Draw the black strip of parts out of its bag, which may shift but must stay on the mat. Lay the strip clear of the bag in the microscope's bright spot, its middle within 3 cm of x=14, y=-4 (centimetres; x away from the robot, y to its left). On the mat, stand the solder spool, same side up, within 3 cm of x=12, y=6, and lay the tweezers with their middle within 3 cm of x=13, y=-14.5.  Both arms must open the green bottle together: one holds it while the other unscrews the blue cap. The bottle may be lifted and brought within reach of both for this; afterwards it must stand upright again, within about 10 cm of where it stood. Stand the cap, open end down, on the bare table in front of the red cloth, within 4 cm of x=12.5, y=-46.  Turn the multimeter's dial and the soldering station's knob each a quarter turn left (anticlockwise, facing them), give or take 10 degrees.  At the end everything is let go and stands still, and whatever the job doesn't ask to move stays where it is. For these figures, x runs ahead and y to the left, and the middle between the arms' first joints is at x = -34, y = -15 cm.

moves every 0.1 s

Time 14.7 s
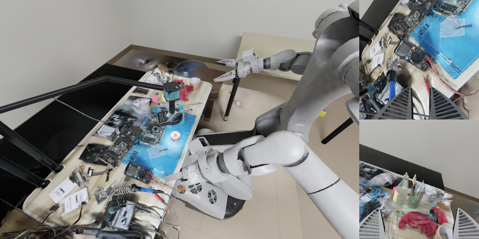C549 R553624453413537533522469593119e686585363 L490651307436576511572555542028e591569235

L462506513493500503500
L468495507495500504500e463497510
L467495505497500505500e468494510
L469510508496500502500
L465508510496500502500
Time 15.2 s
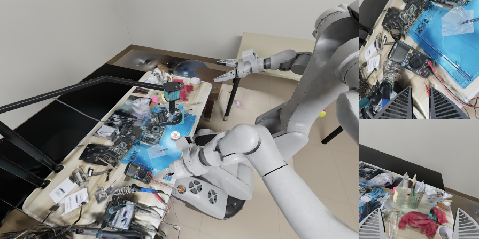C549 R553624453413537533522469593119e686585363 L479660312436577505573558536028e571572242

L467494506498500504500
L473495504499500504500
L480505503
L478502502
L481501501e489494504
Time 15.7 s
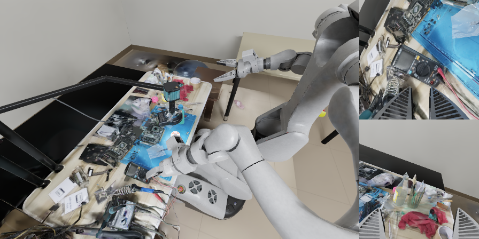C549 R553624453413537533522469593119e686585363 L470663314434575504572560535028e563573246

L485500501e491493503
L486499501
L490500502
L490498501
L491499501
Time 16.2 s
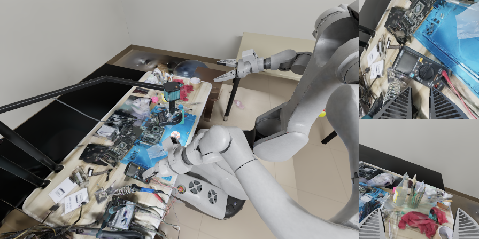C549 R553624453413537533522469593119e686585363 L466665314434575504571561535028e560572248

L492500501
L492500501
L493500501
L495498501
L496497501e497496500
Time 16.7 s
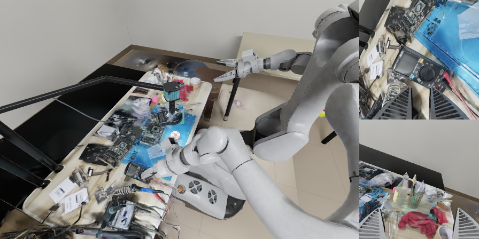C549 R553624453413537533522469593119e686585363 L465666314434575504571561535028e559572248

L496497501e498495500
L495496500
L497497500
L498498500
hold
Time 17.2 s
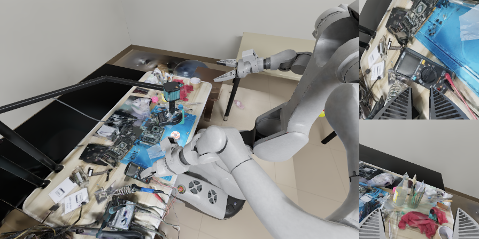C549 R553624453413537533522469593119e686585363 L464665315433575504571561535028e558572248

hold
hold
hold
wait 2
L492508502501499500472
L484515504501499500472
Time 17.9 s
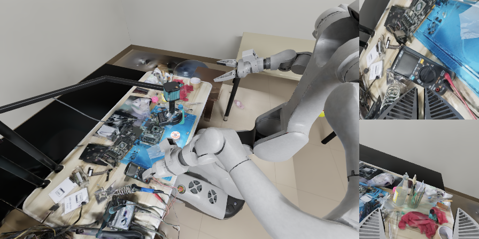C549 R553624453413537533522469593119e686585363 L462669315434575503571561536005e557573249

L486506505501499501491
L487502505
L488507504
L489506505
L491503505
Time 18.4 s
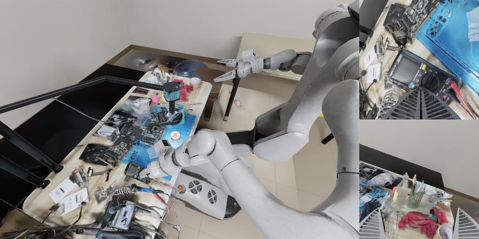C549 R553624453413537533522469593119e686585363 L457672316433574503570561536000e554576252

L494502503
L496502502e495497502
L499503501502497499500e498500501
L498502499505494499500
L501505499509490498500
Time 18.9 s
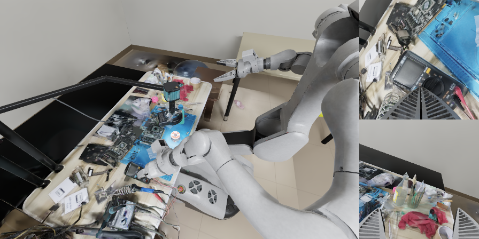C549 R553624453413537533522469593119e686585363 L455673317433574503568559544000e554578253

L506509500512487497500
L509510501513486496500
L510512500512486495500
L509511500512486495500e510516502
L509510501513486496500e510513501
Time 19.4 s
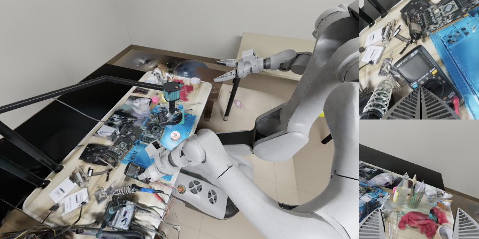C549 R553624453413537533522469593119e686585363 L455674316435576504555543572000e560588254

L508508501513486496500
L508509502513486495500
L508509503513486495500
L508509503513486496500e511513503
L509509503513486496500e510509501
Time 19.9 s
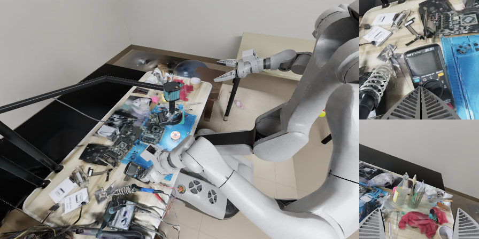C549 R553624453413537533522469593119e686585363 L457675316438578505534521591000e566596256

L508508503513487496500
L506507503508492497500
L505506503503498498500
L504504503
L504503503
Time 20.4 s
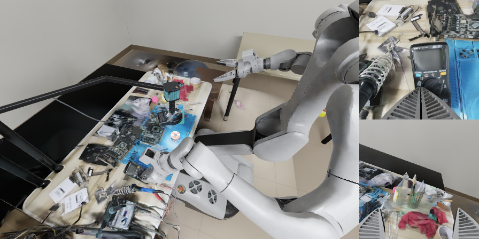C549 R553624453413537533522469593119e686585363 L457676316439579506526512596000e569599257

L504503503
L504503503
L504503503
L504503503
L505505504504497498500
L506506505508492498500
L507507506509490498500
L507508506509491497500
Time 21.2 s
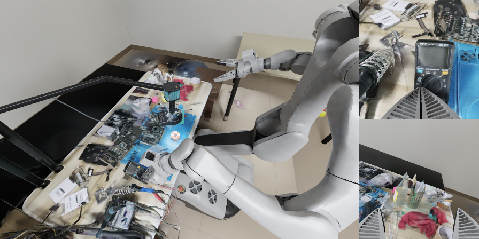C549 R553624453413537533522469593119e686585363 L459678317440580507515503599000e572603259

L505505505506495498500
L504504504506495498500
L505504504508492498500
L504504503505494499500
L505504504505494498500
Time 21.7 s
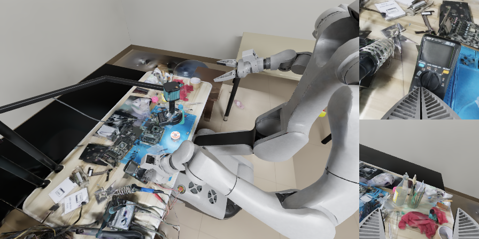C549 R553624453413537533522469593119e686585363 L460679318441580509504492600000e576607261

L505505504507492498500
L504504503506495499500
L504504502502498499500
L504504501
L504503501
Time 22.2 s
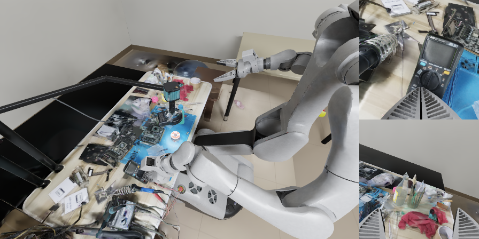C549 R553624453413537533522469593119e686585363 L460679319441580510498486599000e578610263

L504503501
L504503502
L504503502
L504503501
L504503501
L505500501
L507496501
L512484499496506500500
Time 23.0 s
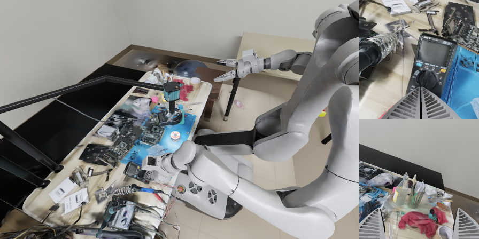C549 R553624453413537533522469593119e686585363 L462678319441580510499487599000e578609262

L516474496491511501500
L510482495493508502500
L502494497497503501500
L500500498
hold
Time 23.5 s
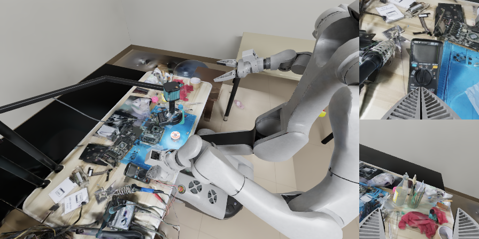C549 R553624453413537533522469593119e686586363 L465672319441580510508493600000e579607259

hold
hold
R498512501498498498460 L511491504500502502540
R495524501496496496460 L521481510500504503540
R494521501496496496460e505527528 L522485511501504502540
R494519501496496497465e510526534 L523494515501506504535e521491485
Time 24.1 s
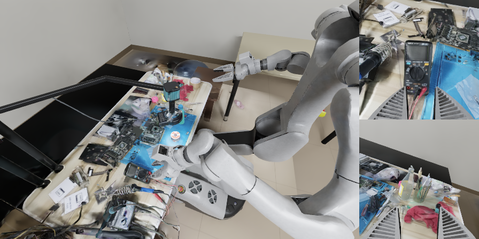C549 R552631453413542526516473595055e686594369 L471666322438578513513494599052e584606257

R495522502496496496475 L528500522502509506525e529490483
R495523502496496496495 L529502520501509507511
R493522501495496496500e496523527 L530503520502509506500
R493523501495496496500e496523530 L532502523502510506500
R494522501496496496500 L530502521501509506500
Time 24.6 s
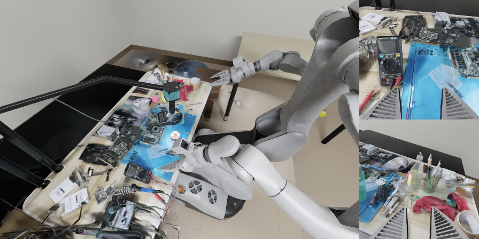C549 R549643454415551517507480598039e685605383 L485666333432569526530494595068e598601250

R495523502496496496500 L528503524502509507500
R494525502496495495500 L526503527502510507500
R494522502496496496500 L524503524502509506500
R494521503496496496500 L519504525501507505500
R495524502495496496500 L518505530500506503500
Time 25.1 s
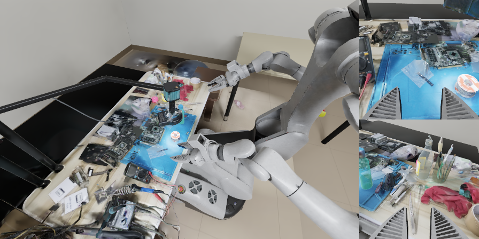C549 R547655454419558506498487599039e679613394 L497668347430561538545496589068e603597247

R495521502496496496500 L513502528500505503500
R495521503496496496500 L506500529501504504500e496512509
R494522503496496496500 L505502531501504504500e494515512
R495521503496497496500 L503502530501504504500
R497512503497498498500 L500499518500503503500
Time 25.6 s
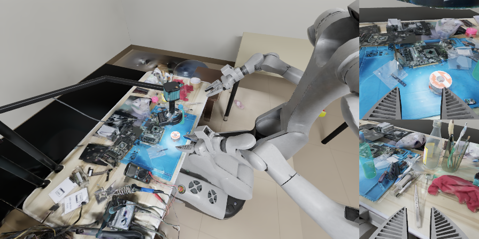C549 R545666455423564497491494599039e674618403 L502671362431558544552498585068e600602251

R497509503498498498500 L499499514500502503500
R497511501498498498500 L501501516500502502500
R497510501498498498500 L500501515501502502500
R498508500 L499500511
R498507500498499499500 L500499510500501502500
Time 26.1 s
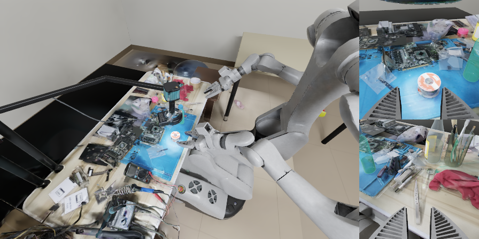C549 R544671456425566493488497599039e672620408 L503672369431556546556499583068e598605254

R498505499 L499498508
R498503500 L499499506500501501500
R499503499499499499500 L499500505
R498503499 L500500505
R498503499 L500500505500501501500
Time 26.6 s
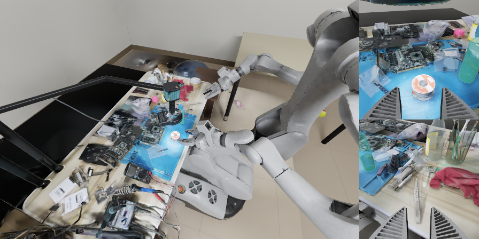C549 R544673456426567492487498599039e670621409 L504672372431555547557500582068e597607255

R498504498498499499500 L499500504
R498503498 L499499504
L499498502
L498499500
R500500498
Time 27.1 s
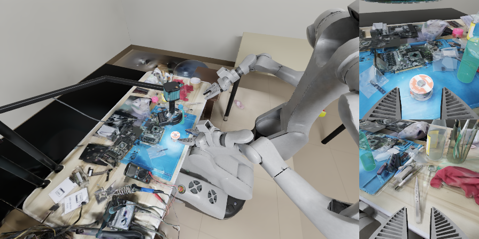C549 R543674456427567491487499599039e670621410 L504673373432555548557500582068e596607256

R500500498 L498499500
L498498501
hold
hold
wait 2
L494509506
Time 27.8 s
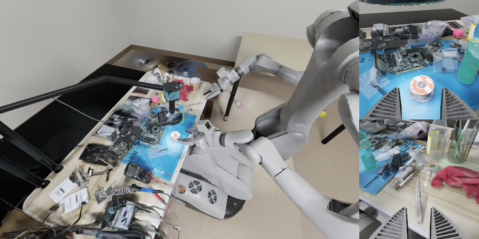C549 R544674456427567490487500599039e669621410 L503673374431555548557501582068e596608256

L488517511501500501500
L488511509
L488507507
L488508508
L488507508
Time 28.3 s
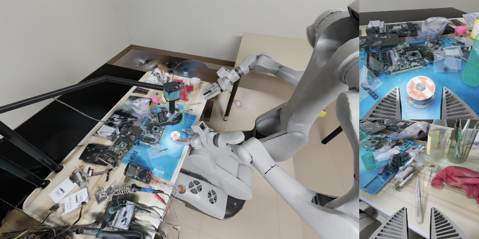C549 R544674456427567490487500599039e669621410 L498679378431554548557500582068e592612261

L490505507
L492504506
L493503505
L495502503
L496502503
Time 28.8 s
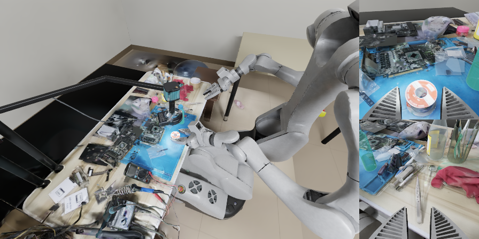C549 R544674456427567490487500599039e669621410 L495681380431554548557500582068e590614264

L496503503
L496502503
L496502503
L498502502
L499500501
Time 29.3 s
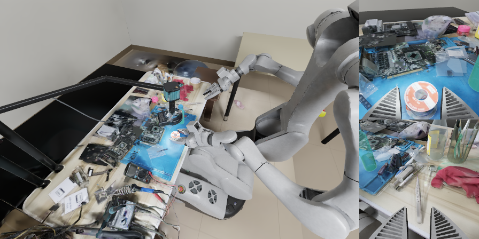C549 R544674456427567490487500599039e669621410 L493683381431554548557500582068e589614266

hold
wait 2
L500500500500501499495
L500500500500501499495
L500501500500500500491
L501501501500500500491
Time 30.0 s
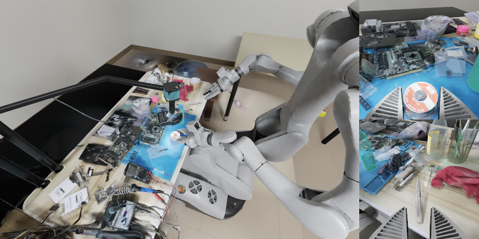C549 R544674456427567490487500599039e669621410 L493682381431554549558500582058e589614265

L500500500500500500491
L499500499500500500491
L500500499500500500495
L500500500500500500495
L500500500500500500495
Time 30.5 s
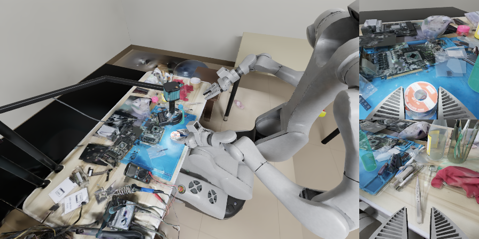C549 R544674456427567490487500599039e669621411 L493682381431554548558500582055e589614265

L500500500500500500506
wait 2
R492504499500499500489 L500495499
R484508497500498500489 L500489497
R482508499501499501495 L499492483499499499500
R484506502502499501500 L498499469499498499500
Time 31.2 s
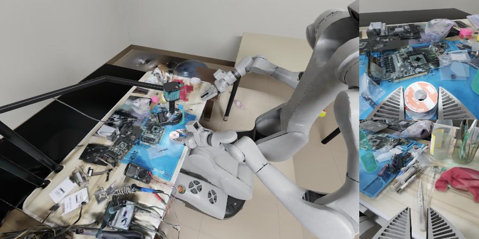C549 R538677454427567488484501599027e666623412 L491679376430554547556501583055e590612262

R486505502 L499503467500497499500
R486505502 L501503468
R485505501501499500500 L500502466500498500500
R485505502 L500503467500498500500
R487505503501499501500 L501503471500498499500
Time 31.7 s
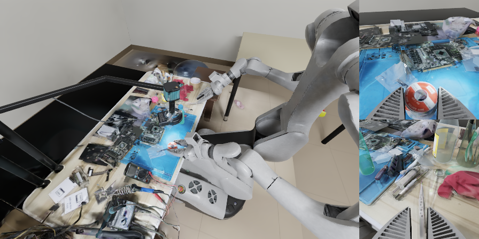C549 R532680453427567486482501598027e661624414 L489679359428554544553501585055e595605253

R489505502 L500503474500498499500
R489503501 L501502479e512492492
R491502502502499500500 L501502482500499500500e511494494
R493501502 L501502485
R495501503 L500501491500499500500
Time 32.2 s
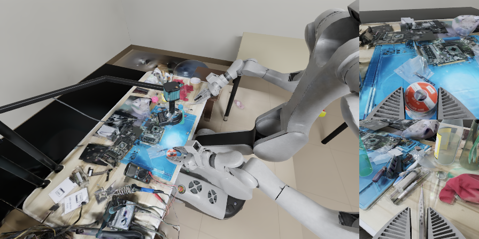C549 R528682452427567486481500598027e658625415 L489680350427554542551501586055e599601250

R496504503 L501503496
R497507503 L500504498
R497506502 L500504499
R497505502 L500503499
R497504502 L500502499
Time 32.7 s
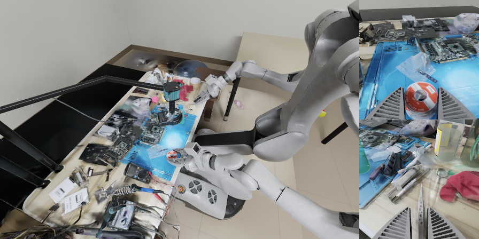C549 R527685452428567486481500598027e657625415 L489682348427554542550500586055e599600249

R497504502 L500502499
R496504502 L500502500
R497503502 L500502500
R498501502
R498500502
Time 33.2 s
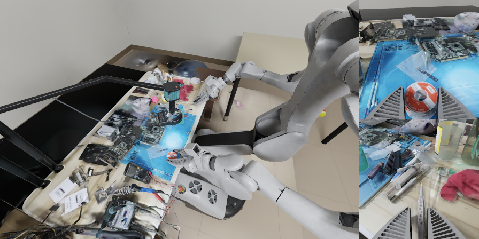C549 R527687452427567486481500598027e656626415 L489682348427554542550500586055e599601249

R498500502
R498499502
hold
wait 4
R500500500500500500495
R500501500500500500495
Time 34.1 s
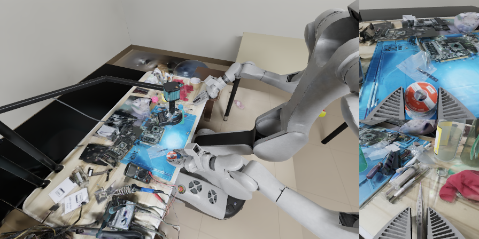C549 R526686452427567486481499598023e656626415 L489682348427554542550500586055e599601250

R500501500500500500492
R500501500499500500492
R500501500499500500492
R500500500500500500494
R501500500500500500495
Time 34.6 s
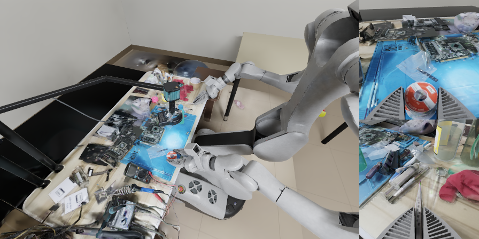C549 R526687453427567487481499598010e656626415 L489682348427554542550500586055e599601250

R501500500500500500495
R500499500500500500495
R502485499500500500495 L500500500500500500515
R504472499500500500506 L500500500500500500515
R509478487500497500500 L500500500500500500510
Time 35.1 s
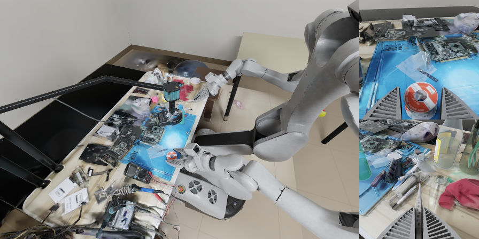C549 R526679451426566486480499598010e657625415 L489682348427554542550500586067e599600249

R513489474500493499500
R515494468499492499500
R510496465500492499500 L502490499
R505498462500491499500 L504480498
R503499467500492499500 L507481498
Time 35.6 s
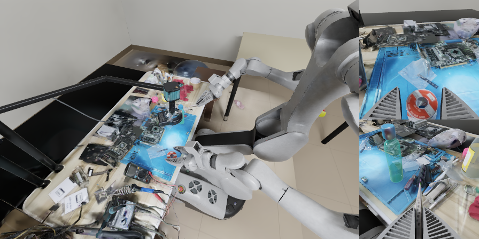C549 R529675434429566475466499594010e662624416 L489676348427553542550501586068e599599248

R500501468500492499500 L505491499498501496500
R497502466500492499500 L501497499496502493500
R494501468500492499500 L497496499496502494500
R491501468500492500500 L495495500496503494500
R489502469501492500500 L495496500495503494500
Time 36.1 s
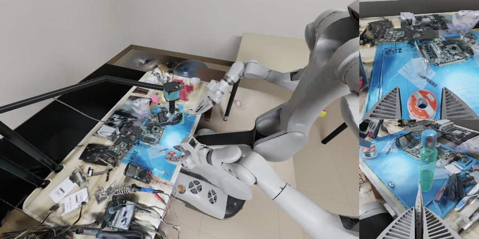C549 R527675416434566464452500588010e661624417 L489675347434563541553500585068e594597247

R490503472501492500500 L495495499495502495500
R483505477501495500500 L495494500496502494500
R477509478 L494495500496503494500
R476508483 L493495500496503495500
R475509486 L489496499497502496500
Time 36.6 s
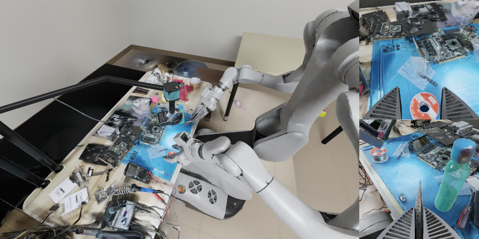C549 R518679403437566460447500585010e653626416 L486673347443572539557500582068e585597249

R475510488 L486497499498501498500
R477509491 L487498499
R481507493 L491499500499501498500
R488505497 L496500500
R494505500 L493500500
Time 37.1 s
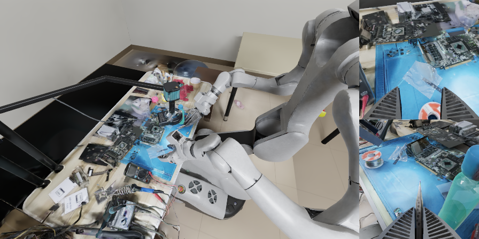C549 R509682398436566461447500585010e645628414 L481672347445574539557500582068e579597251

R497506500 L492502501
R498506499 L491501501
R498505500 L493501500
R498504500 L494501499
R498503500 L495501499
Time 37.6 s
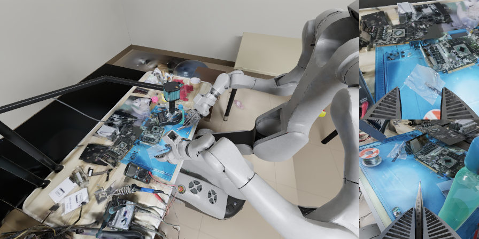C549 R509684398437567461447500585010e644628414 L477672348445574539558499582068e576597252

R498503500 L495501499
R498503500 L495501499
R498503499 L495501498
R499502499 L497501498
L499501499
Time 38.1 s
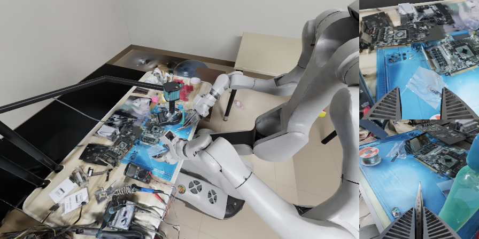C549 R508685398437567461447500585010e644628413 L475672348445574539558500582068e574597252

hold
L500501498
L500502498
L501501498
hold
